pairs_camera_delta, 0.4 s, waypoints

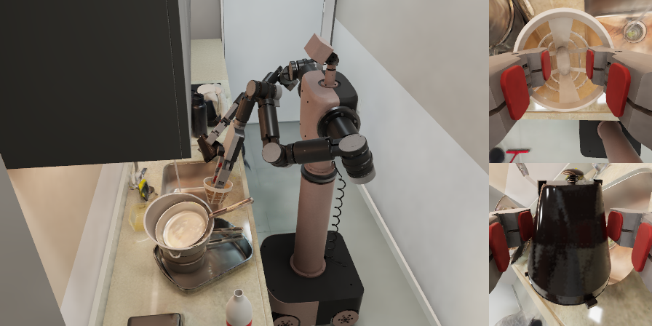R -187 -78 2033, -50 71 -49, -38 33 86, 88. L -109 92 1682, -33 85 40, -6 -45 89, 60. Camera 1190, 0 -83 -56

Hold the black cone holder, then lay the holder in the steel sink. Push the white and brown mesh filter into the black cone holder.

R: position x=-2 y=+12 z=-11 rotation rx=-4.5 ry=+6.6 rz=-6.0 grip=-50 | L: position x=-2 y=-17 z=+13 rotation rx=+2.7 ry=+1.7 rz=+1.8 grip=+25
